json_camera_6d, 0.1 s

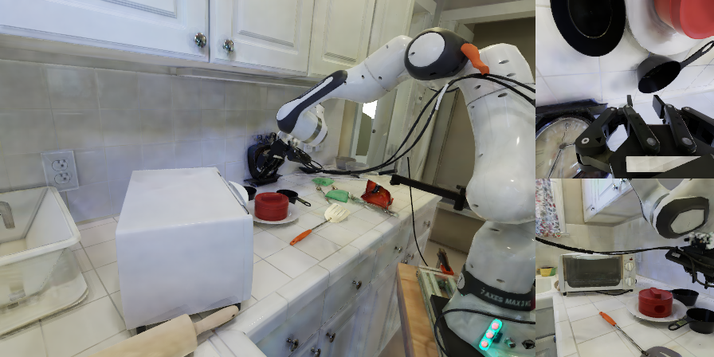R -28 -18 1080, -57 73 38, -60 -4 -80, 40. Camera 417, 6 -95 -30
{"arm": {"position": [-0.028, -0.018, 1.080], "rotation": [0.565, 0.686, -0.459, -0.597, -0.044, -0.801], "gripper": 0.040}}

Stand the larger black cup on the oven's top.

{"arm": {"position": [-0.045, 0.022, 1.088], "rotation": [0.574, 0.688, -0.445, -0.585, -0.036, -0.810], "gripper": 0.040}}
